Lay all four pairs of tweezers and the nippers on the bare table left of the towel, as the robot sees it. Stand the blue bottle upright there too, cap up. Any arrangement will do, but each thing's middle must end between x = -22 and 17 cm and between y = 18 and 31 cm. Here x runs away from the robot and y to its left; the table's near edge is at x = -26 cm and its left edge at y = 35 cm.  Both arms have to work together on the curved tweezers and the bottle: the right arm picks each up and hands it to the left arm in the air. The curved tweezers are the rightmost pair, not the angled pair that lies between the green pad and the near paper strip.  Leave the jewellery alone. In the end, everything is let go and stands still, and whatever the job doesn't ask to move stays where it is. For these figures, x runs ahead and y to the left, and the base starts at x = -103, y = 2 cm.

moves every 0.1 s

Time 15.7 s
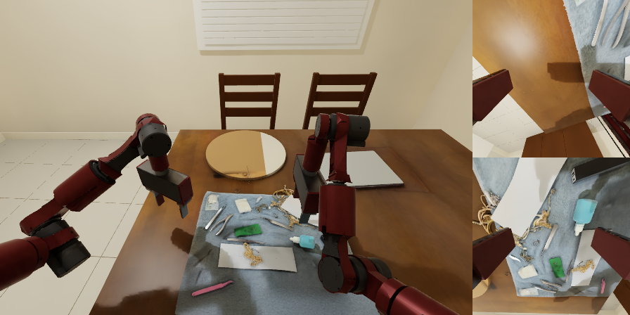C538 R546641368500600501498501400092e551617307 L447642368501600499587499451092e394606326 E500537

B505499500
hold
hold
hold
L508503503e507500500
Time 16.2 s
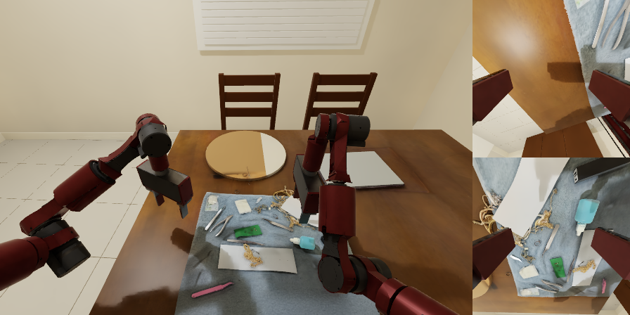C538 R546641367500600501498501400092e551617306 L447642368500600499587499451092e396606326 E500537

L527511510500499499500e525500501
L547521516e544500500
L559527517e557498497
L561528514e559495495
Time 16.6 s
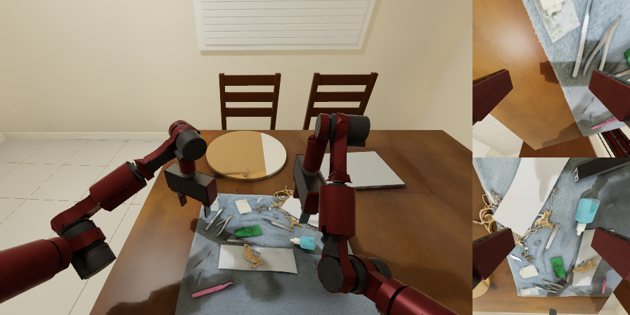C538 R546641367500600501498501400092e551617306 L466651375501600499588499452092e411606326 E500537

L551524508500502501500e551494493
L532514502e533495495
L514504500e513498498
L503500500
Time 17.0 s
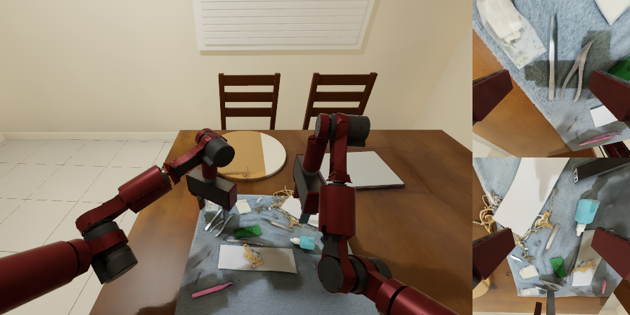C538 R546641367500600501498501400092e551617306 L478657376500600499587499450092e424604324 E500537

hold
hold
hold
L501502500500501500460
L502503499500501500460
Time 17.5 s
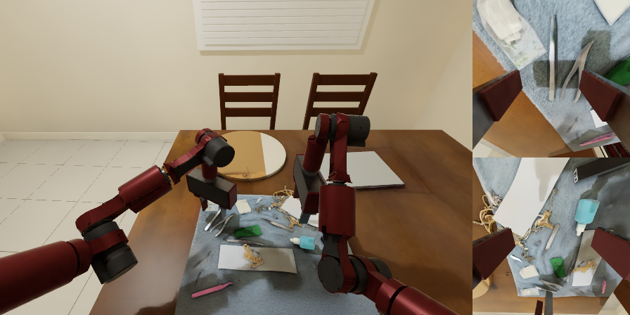C538 R546641367500600501498501400092e551617306 L478657376500600499587499450062e424605324 E500537

L502503499500501500460
L502504499500501500464
L501508499500501500482
L498510500500500500494
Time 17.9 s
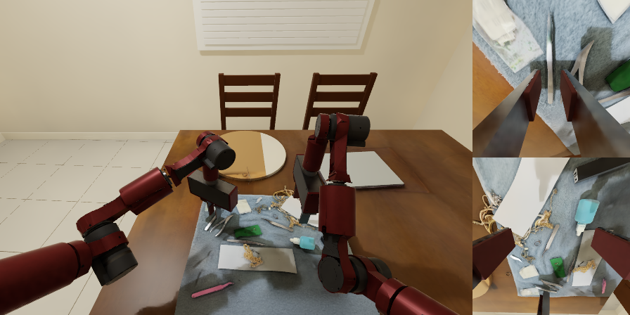C538 R546641367500600501498501400092e551617306 L478659376500600499586499449022e424606323 E500537

L498512500
L499513500
L500509500
L500505500
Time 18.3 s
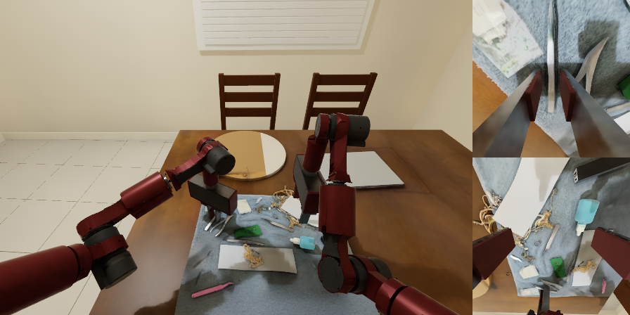C538 R546641367500600501498501400092e551617306 L478663376500600499586499449021e424607323 E500537

L500503500
L500503500
L500504500
L500503500500501500480
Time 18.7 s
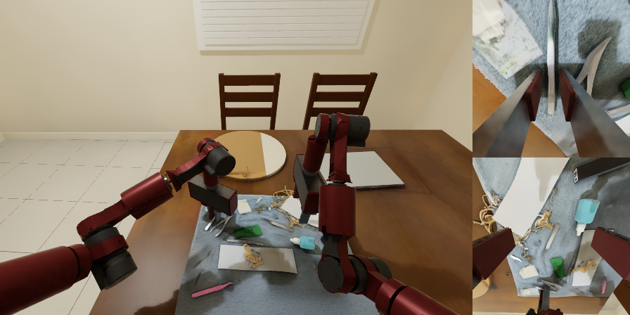C538 R546641367500600501498501400092e551617306 L478664376500600499586500449013e424607322 E500537

L500501500500501500480
L498503499500500500494
L500499499500500500494
L499500499500500500495
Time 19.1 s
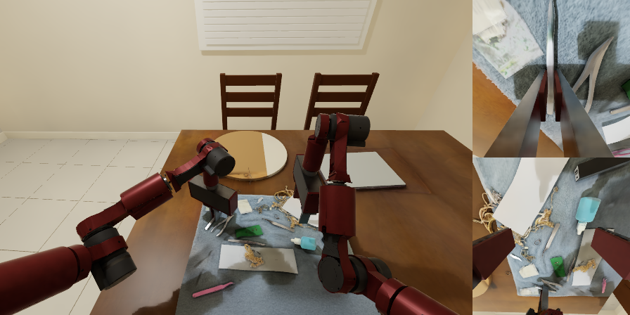C538 R547641367500600501498501400092e551617306 L479664376501600500586499448006e424608322 E500537

L501499499
L503497499
L503496499
L503496499
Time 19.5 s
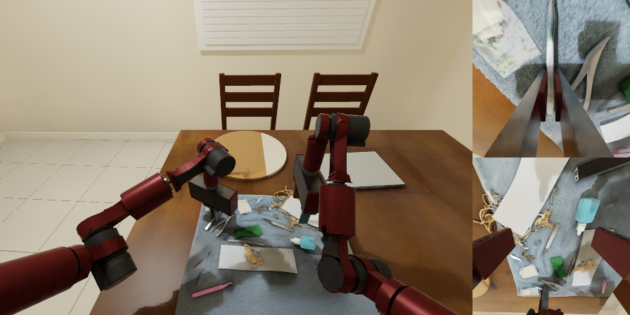C538 R546641367500600501498501400092e551617306 L479663376501600500586499449006e424608322 E500537

L502492499
L501487499
L500485500
L500486500
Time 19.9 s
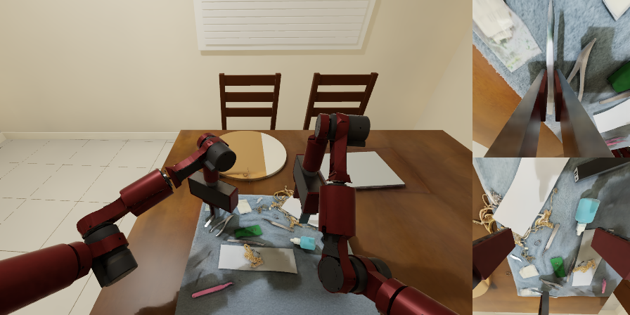C538 R546641367500600501498501400092e551617306 L479659375500600500586500448006e424606323 E500537

L501486500
L501489500
L500495500
hold
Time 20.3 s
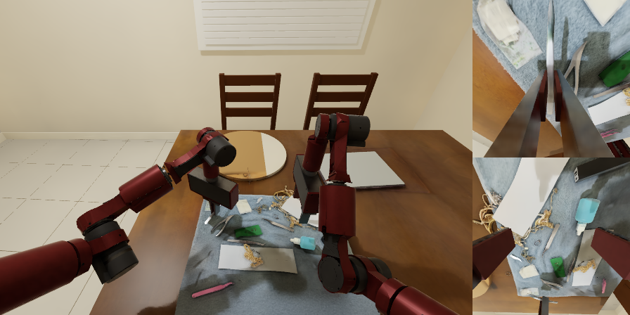C538 R546641367500600501498501400092e551617306 L479655375500600500586500448006e424604324 E500537

hold
hold
L494501503500501500495e496499501
L478504511500505501495e484499505
L457508519499509501495e468499508
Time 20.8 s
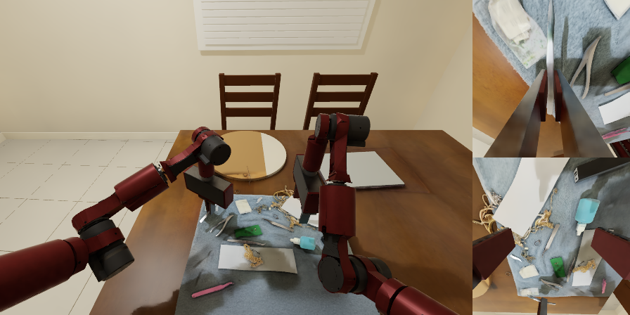C538 R547641367500600501498501400092e551617306 L473656378500600499582500443006e419604325 E500537

L440509525499511500495e455498509
L432508527500512500495e448496508
L427505526500512500495e446494506
L434501521500511500495e452493504
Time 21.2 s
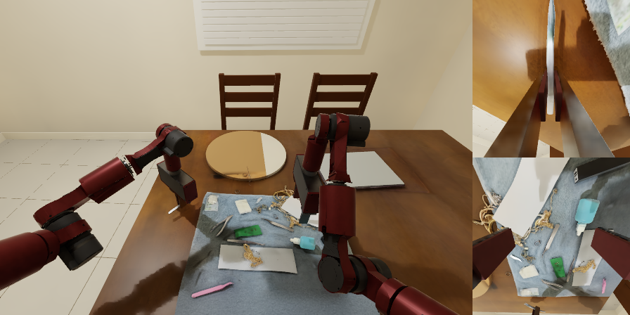C538 R546641367500600501498501400092e551617306 L444659388500600498570499429006e400602328 E500537

L447500516501509500495e461493501
L466499510501505500495e475495500
L486499503e490498500
L498499501
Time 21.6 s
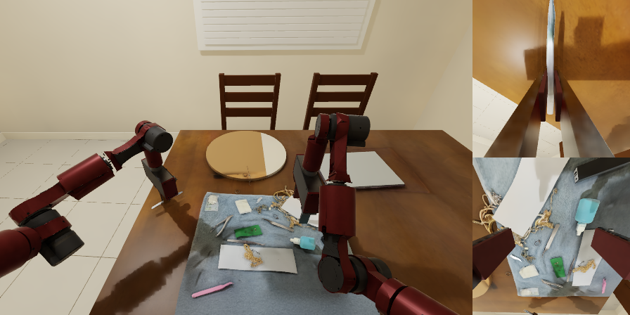C538 R546641367500600501498501400092e551617306 L432659391500600499566499425006e390601328 E500537

L500500500
hold
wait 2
L500506501
L500512501
